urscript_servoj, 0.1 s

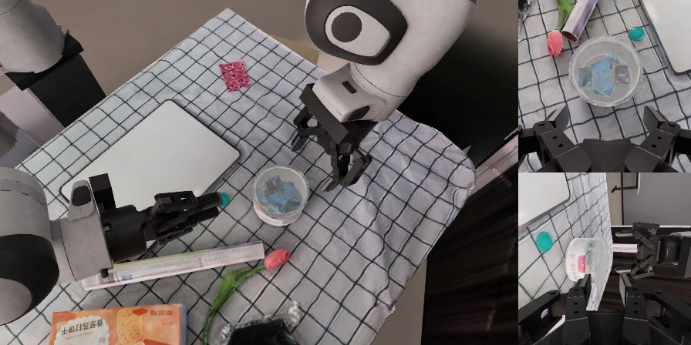R joints 16 48 18 -97 125 140 65, 618 233 102, 38 88 -27, 9 25 96, 34. L joints 16 57 6 -62 -26 101 91, 691 409 84, -12 -41 -90, -96 29 0, 85. Camera 808 142 621, -30 33 -90, 75 67 0
servoj([0.2726, 0.8380, 0.3115, -1.6982, 2.1854, 2.4392, 1.1341]) # right
rq_move(152) # right
servoj([0.2728, 0.9951, 0.1051, -1.0758, -0.4472, 1.7689, 1.5809]) # left
rq_move(0) # left

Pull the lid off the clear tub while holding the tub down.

servoj([0.2942, 0.8848, 0.3108, -1.6396, 2.2338, 2.4617, 1.1160]) # right
servoj([0.2706, 0.9870, 0.1067, -1.0881, -0.4451, 1.7730, 1.5812]) # left
